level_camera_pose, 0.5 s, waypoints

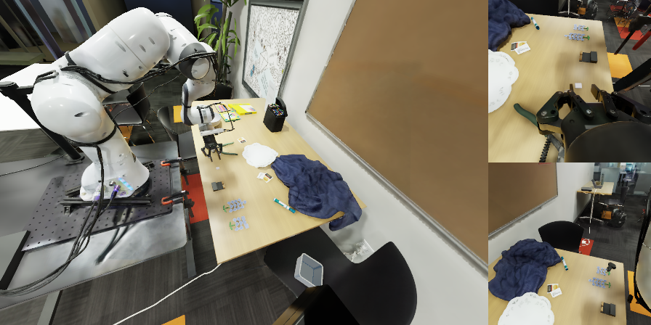R -113 700 668, 35 66 -66, -88 0 -47, 49. Camera 754, 7 73 68, 99 -10 0
R472675417535566434412500453049

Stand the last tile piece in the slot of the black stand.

R472676417535567434412499453050
